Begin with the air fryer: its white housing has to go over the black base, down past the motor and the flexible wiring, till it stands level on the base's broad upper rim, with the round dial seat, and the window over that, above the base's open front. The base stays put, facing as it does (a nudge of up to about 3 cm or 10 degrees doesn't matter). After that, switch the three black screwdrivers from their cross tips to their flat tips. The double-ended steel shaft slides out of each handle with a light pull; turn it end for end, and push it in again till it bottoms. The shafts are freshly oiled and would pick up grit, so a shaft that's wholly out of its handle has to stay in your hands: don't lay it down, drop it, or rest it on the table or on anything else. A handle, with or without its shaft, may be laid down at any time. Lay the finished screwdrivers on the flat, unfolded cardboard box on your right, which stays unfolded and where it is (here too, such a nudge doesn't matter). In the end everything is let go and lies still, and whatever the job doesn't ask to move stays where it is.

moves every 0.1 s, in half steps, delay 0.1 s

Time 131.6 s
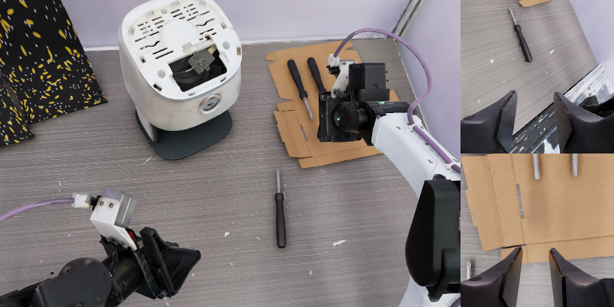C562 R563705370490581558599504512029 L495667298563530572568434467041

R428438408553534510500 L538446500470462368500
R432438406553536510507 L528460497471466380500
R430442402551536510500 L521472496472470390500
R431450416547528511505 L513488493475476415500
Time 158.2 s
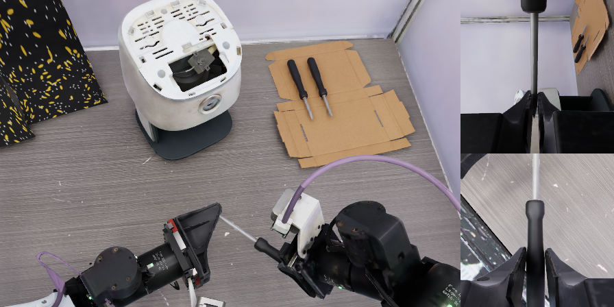C562 R529671294439568541556500583019 L508668314588502548498600500006

R453446539525496525490 L557500438500538500494
R449440545527494529490 L562500432500542500494
R447436547529494529490 L567498425500546500494
R442430548531494532490 L571500419500548502494
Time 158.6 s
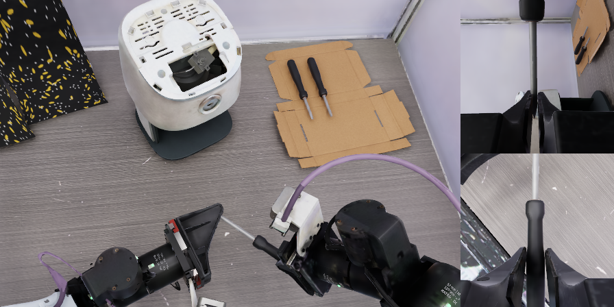C562 R529670295438567542556500583019 L508668313588501547499600500006

R440426550533492534490 L576500414500550502494
R440420552537494534490 L582500410500552502494
R444422550535494534490 L584502409498552504494
R448424549535496532490 L584506409497550506494
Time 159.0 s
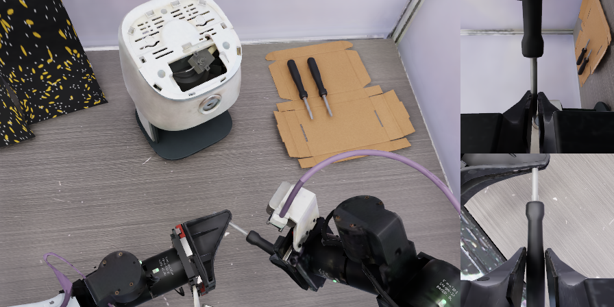C562 R526669297435563542555500584019 L512667310591499542501600502006

R451428545533496530490 L576508412497548506494
R451428545533494530490 L574508413497548506494
R449426545533494532490 L572506411497548506494
R447426545533494532490 L572506411497548506494
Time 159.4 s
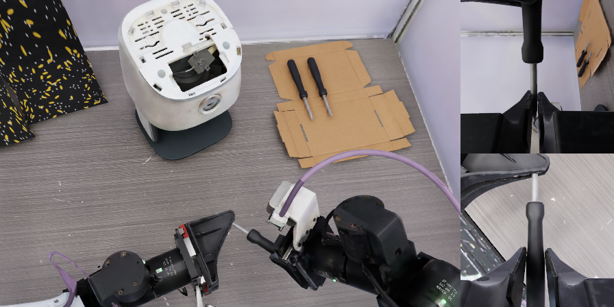C562 R526669298436563543555499583019 L513667310591499541501600501006

R447426545533494532490 L572506411497548506494
R447426545533494532490 L572506411497548506494
R447426545533494532490 L572506411497548506494
R447426545533494532490 L570506411497548506494
R456436535527494527490 L591506403497540506494
R465446528524496523490 L610506393497532506494
R485470512513496511490 L585506425497516506494
R496486500505498507490 L551498457499504506494
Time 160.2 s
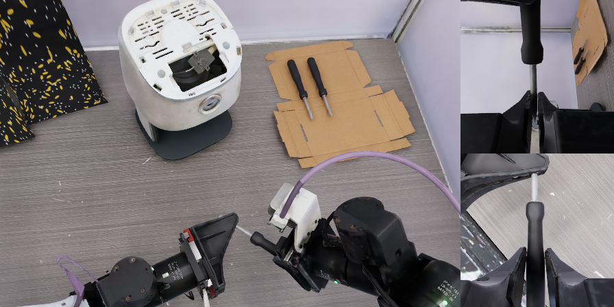C562 R528670296438566543557499582019 L515669309589500546500600499006

R494492497502496504490 L522492482504502504494
R501502492498498500490 L506492503504494504494
R501504494 L508492501504498504530
R500504496 L508492501504498504530
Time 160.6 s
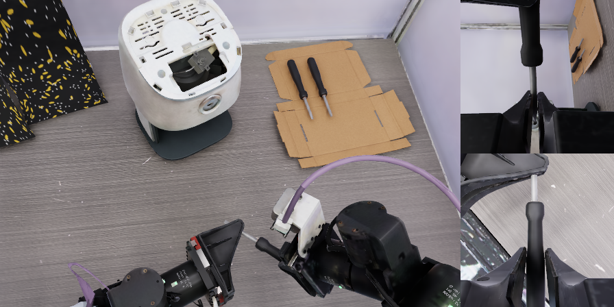C562 R530671295439568542556499583019 L517670308588501548500600498007

R500502496 L510490499504500504527
R500502496 L510490497504500504500
R499502494 L512490497504500504500
R499504494 L512490497504500504500
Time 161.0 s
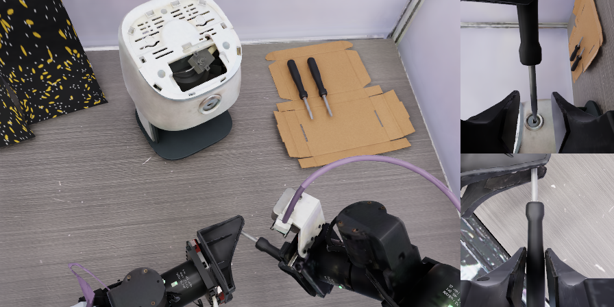C562 R530671295439568542556499583019 L516670308587501549500600498035

R499502494 L512488497
R513502489498492502490 L487490491504502502500
R528502483500484502490 L464496482
R547504527506490503490 L433500471500502502500
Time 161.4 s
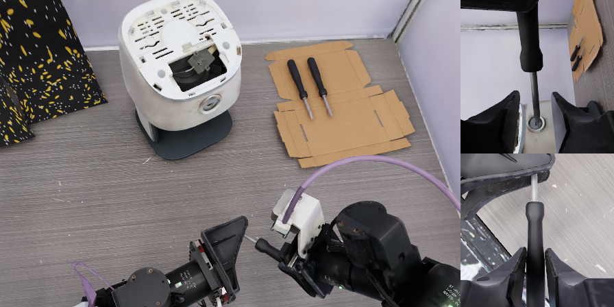C562 R530671295439568541555500583019 L517669307587502549498600500035

R560508575512500503490 L410516462
R563524624512514501490 L419522469497500506500
R558534653510520501490 L438520477
R552540667510520501490 L467526490497502506500
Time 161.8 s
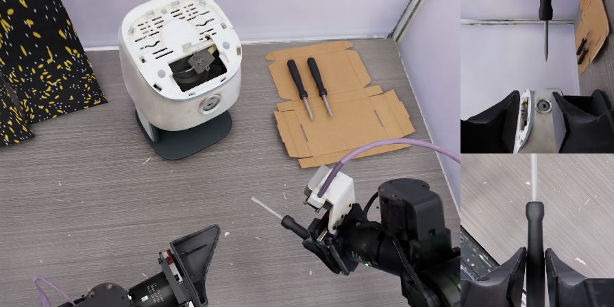C562 R541671307442566548563499577019 L506664302587498549501600502035

R556538671510522503490 L482536496495502508500
R558528669514524504490 L490540497495502510500
R558514673518526504490 L494538497495502510500
R556512673518526502490 L494538497495502510500
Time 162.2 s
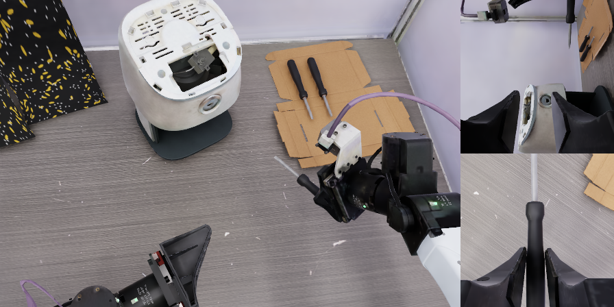C562 R551683330451570553575502566019 L504664302587498550501600502035

R560518671514528502490 L494536495495504508500
R564524668510530501490 L494532497495502508500
R570528667508534501490 L498522498495502506500
R573530663506536501490 L502508498
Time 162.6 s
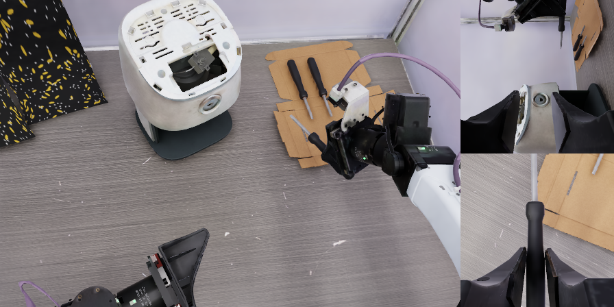C562 R559689355458568560583502556019 L503668301587501549498600501035

R573532659504536500490 L502504500
R573534657502538500490
R574536653500538498490
R572536649500536498490
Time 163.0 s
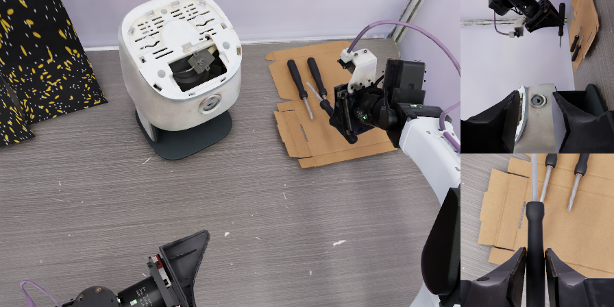C562 R569696380468569565590502543019 L503669301588503548497600500035

R573538645500536500490
R563538622500530500490
R555538601498526500490
R541540569498518500490
